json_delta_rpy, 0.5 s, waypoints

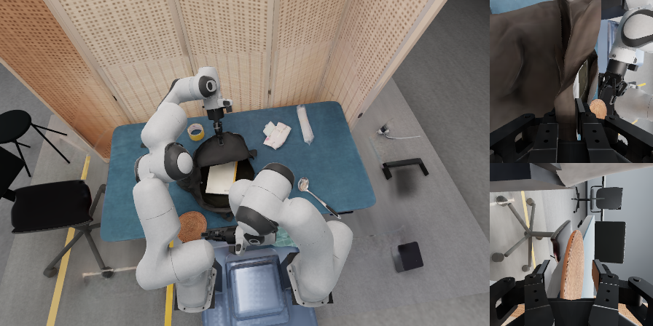R 157 207 17, 8 97 -23, 2 23 97, 45. L 556 118 227, -67 -11 -73, -73 -3 68, 9. Camera -115 6 1225, 48 0 -88, -4 -100 -2

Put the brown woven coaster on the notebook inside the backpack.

{"right": {"position": {"x": 6.4, "y": 43.2, "z": -13.5}, "rotation": {"roll": -0.5, "pitch": -0.1, "yaw": 0.2}}, "left": {"position": {"x": 0.0, "y": 0.0, "z": 0.2}, "rotation": {"roll": -0.1, "pitch": 0.0, "yaw": 0.0}, "grip": 0.01}}
